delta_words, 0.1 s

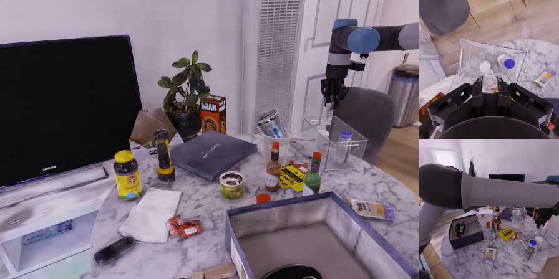R 462 352 995, 0 100 1, 25 1 -97, 32. Camera 582, -1 44 90, 100 3 0

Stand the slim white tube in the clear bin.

R right 52 down 32 away 42 tipnear 1 cw 6 close 32
